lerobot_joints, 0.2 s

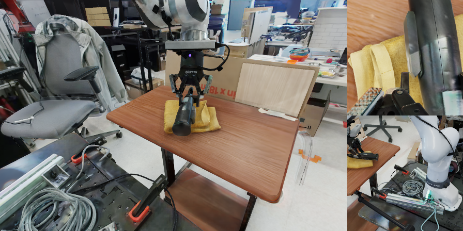R joints -2 45 5 -85 -16 101 -15, 585 -22 63, -45 -23 -86, -44 90 -1, 53. Camera 196 -318 332, 61 58 -54, 65 -75 -7
{"j1.pos": -1.5, "j2.pos": 44.7, "j3.pos": 5.3, "j4.pos": -85.2, "j5.pos": -16.0, "j6.pos": 101.5, "j7.pos": -14.6, "grip.pos": 60}

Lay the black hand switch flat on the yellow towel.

{"j1.pos": -1.7, "j2.pos": 44.8, "j3.pos": 5.5, "j4.pos": -85.2, "j5.pos": -15.5, "j6.pos": 101.5, "j7.pos": -14.5, "grip.pos": 86}
